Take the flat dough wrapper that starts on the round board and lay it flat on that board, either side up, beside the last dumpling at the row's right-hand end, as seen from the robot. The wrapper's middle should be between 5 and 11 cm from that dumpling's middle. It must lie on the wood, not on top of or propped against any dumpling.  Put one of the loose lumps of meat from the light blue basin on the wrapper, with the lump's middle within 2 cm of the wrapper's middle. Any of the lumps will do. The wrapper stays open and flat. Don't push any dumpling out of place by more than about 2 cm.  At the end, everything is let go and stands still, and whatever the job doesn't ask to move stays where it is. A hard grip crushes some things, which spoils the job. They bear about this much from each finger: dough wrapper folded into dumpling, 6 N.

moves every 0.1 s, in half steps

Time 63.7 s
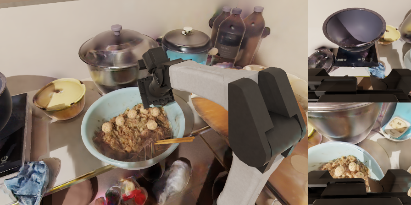C542 R495620376478581555593501536058 L373598296470568567590497543073

R495520512
R496516509
R498514507
R499512504
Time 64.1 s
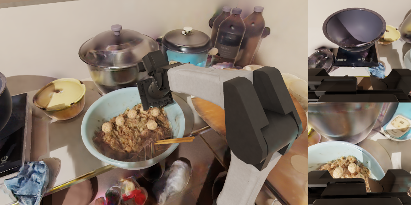C542 R494623377477580555593502536058 L373598296470568567590497543073

R499516504
R501514502
R499512504
R499512504
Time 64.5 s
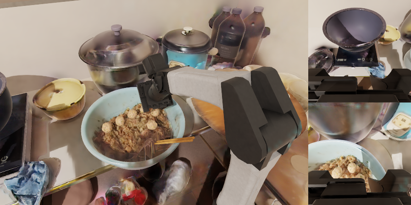C542 R494625377477580555593502536058 L373598296470568567590497543073

R499508504501498502495
R501506502500498500495
R501502502500498500495
R501500502500498500495
